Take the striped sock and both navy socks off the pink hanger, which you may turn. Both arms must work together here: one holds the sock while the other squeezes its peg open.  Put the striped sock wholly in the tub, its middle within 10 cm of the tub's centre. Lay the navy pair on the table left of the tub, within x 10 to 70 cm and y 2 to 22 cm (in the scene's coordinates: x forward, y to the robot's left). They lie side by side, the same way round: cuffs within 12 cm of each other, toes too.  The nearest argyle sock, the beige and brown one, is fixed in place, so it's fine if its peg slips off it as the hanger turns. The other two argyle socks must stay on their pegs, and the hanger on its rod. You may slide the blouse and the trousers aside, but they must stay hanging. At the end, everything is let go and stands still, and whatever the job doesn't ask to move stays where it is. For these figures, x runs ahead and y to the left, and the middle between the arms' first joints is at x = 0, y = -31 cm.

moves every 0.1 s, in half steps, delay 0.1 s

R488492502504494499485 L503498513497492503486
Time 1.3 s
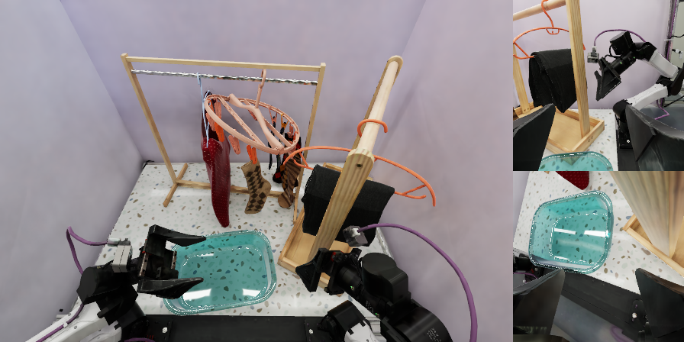C546 R533650308450546573583549525087 L468622304586450508513505401087

R478484502512490498485 L506496526495482504486
R455470509523480496473 L515492558491460511477
R459464513526486499483 L510482552495462507486
R448444531538492502488 L509466576495444509490
R455424564548512507493 L508462603493428514486
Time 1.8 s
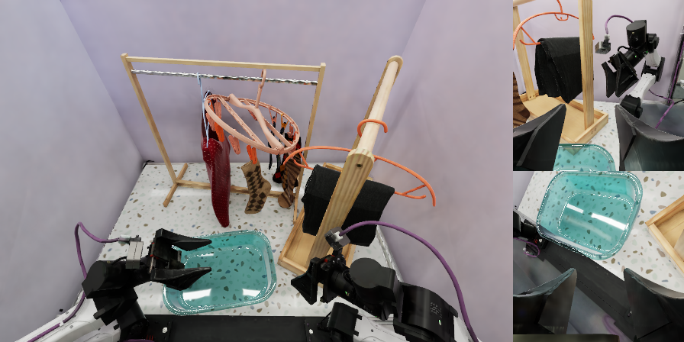C546 R525650302434546559575543551057 L471625308588457519521501402061

R444406573556508508494 L513462627487414519486
R444390576564508504493 L514466642485404523477
R449380579570512499500 L508472653484396524486
R465366589575524500495 L498472653484394524476
R479352596577532501500 L487460652485394520485
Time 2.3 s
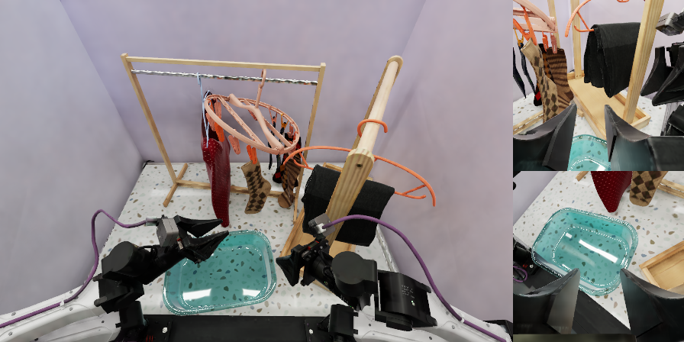C546 R515639314437529572578524558048 L479623327577475558560499420033

R490344597576536504500 L475454651485394513477
R497342596575540505500 L470452645482396510487
R506360579565534509500 L467452635483402504483
R508380556553528510500 L466452628481406503493
R514410530537518510500 L466462599484424500500
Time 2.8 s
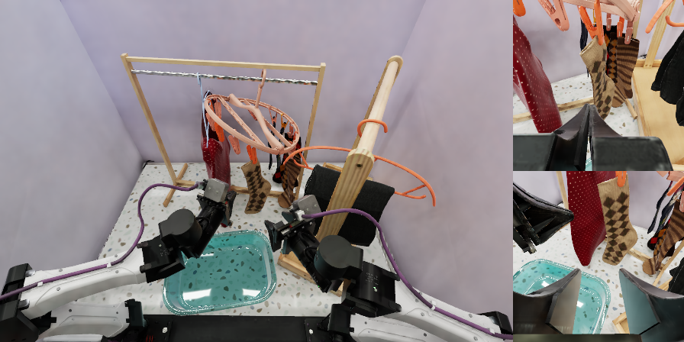C546 R509622330451501587587499549046 L483623354535494593594505465001

R516440513523512509500 L461468577487438497500
R518458506515508508500 L461474541492460494500
R515474503509504505500 L466468518498476491500
R514480501507504505500 L475468508501486489500
R510484499505502503500 L481466505504490489500
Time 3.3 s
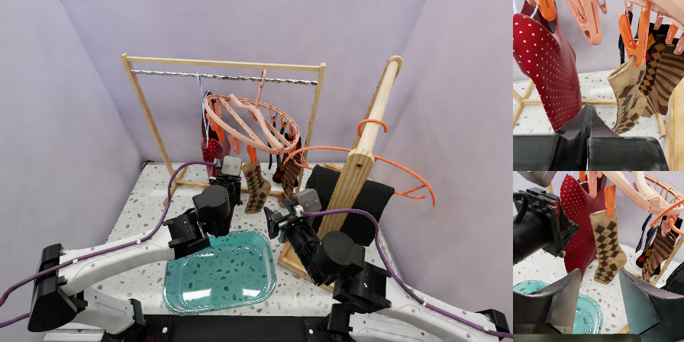C546 R509614334456490589590495544046 L480623365507503600599509493000

R509486498504502505500 L485462504505492488500
R507490499 L488460505505494488500
R504496499 L491464505505496488500
L493474504504498492500
L496488501
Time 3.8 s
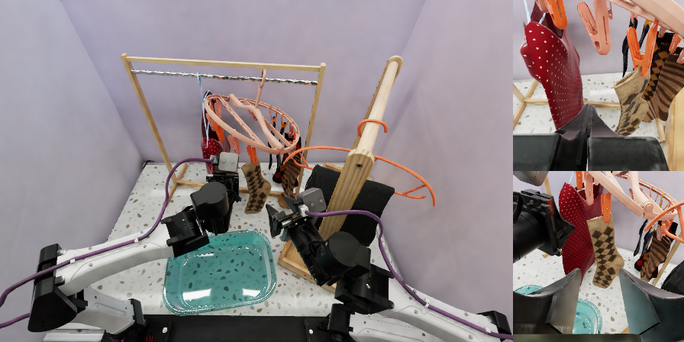C546 R510612334457487590590497543046 L478619366504501600600505496000

R497504500 L499494498
R498504501 L499494498
L499494498
L499494498
R497504500 L499494498
L499494498
L499494498
L499496498
L499496498
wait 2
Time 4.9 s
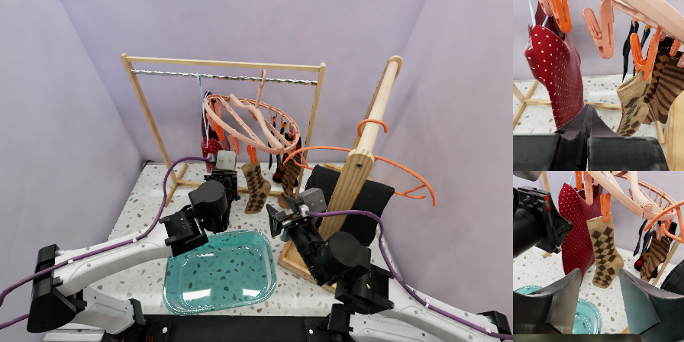C546 R510612334457487590590497543046 L478618366503501600600504497000

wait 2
L499508514503498500500
L496514529504496499500
L494526555510496499500
L495544575511496504500
L504564583509498508500
L515574589507500512500
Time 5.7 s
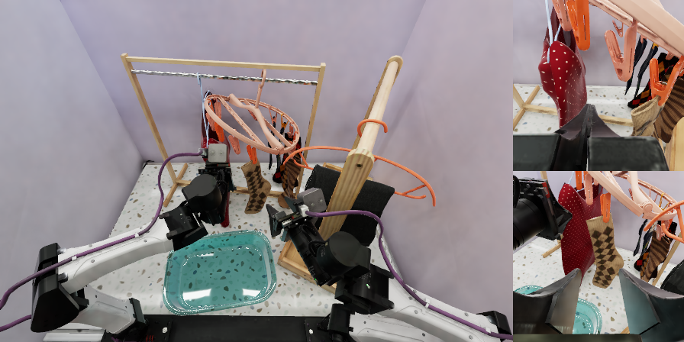C546 R510612334457487590590497543046 L473616373497494600600498503000

L518568590510504512500
L515556584511504509500
L503546578511508509500
L495540572508510509500
L478530555505512509500
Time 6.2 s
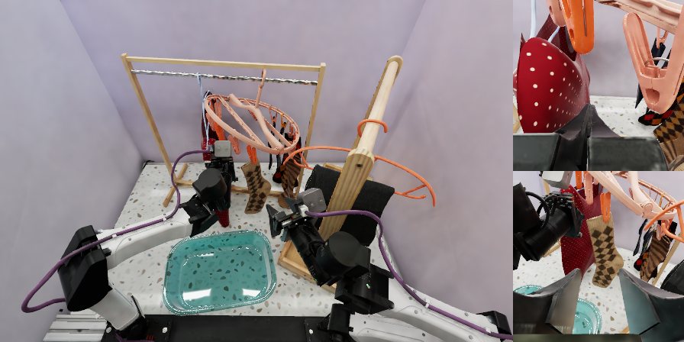C546 R510612334457488590590496543046 L472624390494489599600499506000

L462530539502514509500
L452534527499518508500
L431536529498516510500
L417536535496514508500
L417544541495514509500
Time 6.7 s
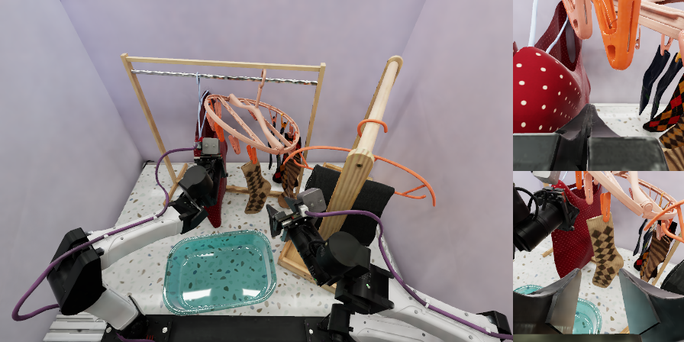C546 R510612334457488590590496543046 L464622392499485599600499501000

L419546547494516508500
L417546551495518507500
L417548557495518507500
L419550562495520504500
L433552564495524504500
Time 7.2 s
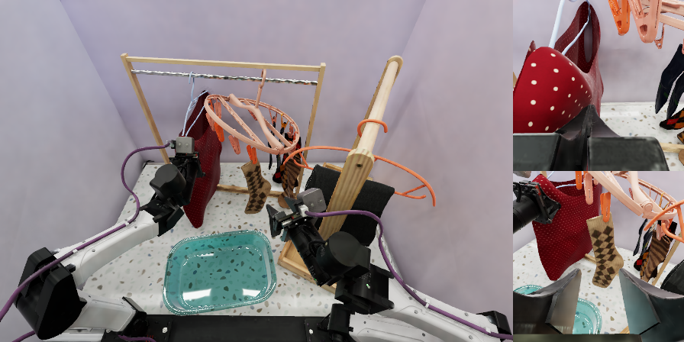C546 R510612334457488590590496543046 L441621393497486599600501503000

L459546560498534501500
L494550552497548500500
L504556536493548504500
L481524511497536500500
L465520508499528498500
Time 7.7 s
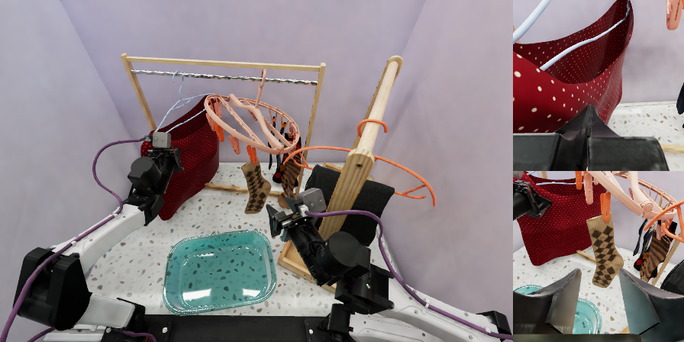C546 R510612334457488590590496543046 L428625403506487599600502494000

L460522505497526500500
L464522504497522500500
L476522502497520500500
L486522502497518500500
L490522503497518500500
